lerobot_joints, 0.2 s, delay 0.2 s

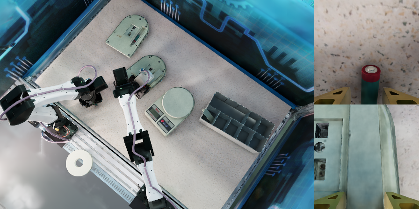R joints 54 143 122 -51 37 58, 400 83 52, 63 -13 -76, -18 -98 2, 28. L joints -21 80 38 -48 0 -82, 180 233 19, 0 1 -100, 87 -49 -1, 24. Camera 138 -195 1281, 17 13 -98, 62 -79 0
{"right_j1.pos": 54.4, "right_j2.pos": 142.5, "right_j3.pos": 122.1, "right_j4.pos": -50.7, "right_j5.pos": 36.5, "right_j6.pos": 58.0, "right_grip.pos": 30, "left_j1.pos": -21.4, "left_j2.pos": 79.7, "left_j3.pos": 37.7, "left_j4.pos": -48.3, "left_j5.pos": 0.4, "left_j6.pos": -82.0, "left_grip.pos": 26}

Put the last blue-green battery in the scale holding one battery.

{"right_j1.pos": 54.4, "right_j2.pos": 142.5, "right_j3.pos": 122.1, "right_j4.pos": -50.7, "right_j5.pos": 36.5, "right_j6.pos": 58.0, "right_grip.pos": 26, "left_j1.pos": -19.4, "left_j2.pos": 77.6, "left_j3.pos": 41.9, "left_j4.pos": -54.9, "left_j5.pos": 2.7, "left_j6.pos": -62.5, "left_grip.pos": 26}
